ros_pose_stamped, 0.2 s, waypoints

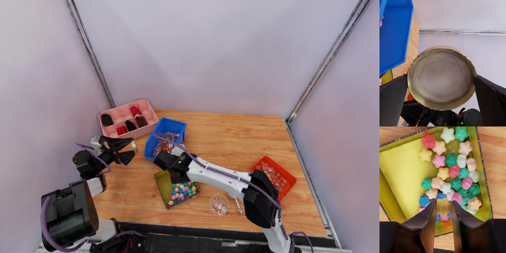R 254 86 96, 49 7 -87, 21 -98 4, 21. L 332 301 213, 85 -53 -1, 2 2 100, 85. Camera -92 31 849, 66 3 -75, 7 -100 2
right_pose: {position: {x: 0.2539, y: 0.0858, z: 0.0963}, orientation: {x: -0.961, y: -0.105, z: -0.255, w: 0.009}}
right_gripper: {position: 0.0206}
left_pose: {position: {x: 0.3319, y: 0.3005, z: 0.2131}, orientation: {x: 0.618, y: 0.351, z: 0.332, w: 0.620}}
left_gripper: {position: 0.0847}

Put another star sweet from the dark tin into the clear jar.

right_pose: {position: {x: 0.2232, y: 0.0217, z: 0.1116}, orientation: {x: -0.937, y: -0.232, z: -0.252, w: 0.061}}
right_gripper: {position: 0.0000}
left_pose: {position: {x: 0.3318, y: 0.3006, z: 0.2132}, orientation: {x: 0.618, y: 0.350, z: 0.333, w: 0.620}}
left_gripper: {position: 0.0720}
